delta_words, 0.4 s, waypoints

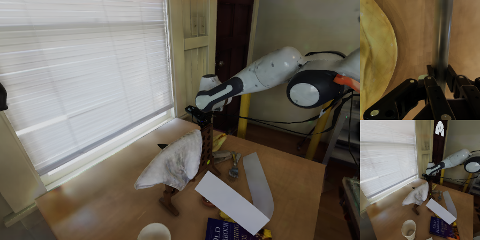R 106 558 906, -6 99 10, -55 -12 82, 21. Camera 597, -3 46 89, 100 6 0

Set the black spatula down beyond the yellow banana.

R left 4 down 17 away 9 tipaway 1 cw 1 tipleft 1 close 21
